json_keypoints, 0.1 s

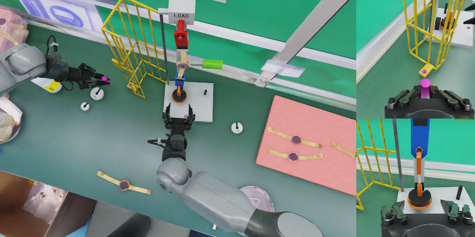R 560 -65 84, 84 19 -50, 22 -98 0, 72. L 569 225 100, 30 -57 -77, -88 -47 0, 17. Camera 295 -137 997, 23 7 -97, 28 -96 0
{"right": {"points": [458.6, -88.0, 143.7, 549.6, -20.0, 83.5, 570.1, -110.1, 83.8]}, "left": {"points": [532.9, 293.6, 192.1, 552.4, 216.8, 100.1, 584.8, 233.9, 100.0]}}

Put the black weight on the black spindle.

{"right": {"points": [476.2, -81.4, 132.5, 567.2, -13.2, 72.7, 587.8, -103.0, 72.5]}, "left": {"points": [532.8, 293.7, 192.2, 559.7, 220.9, 100.1, 577.4, 230.3, 100.0]}}
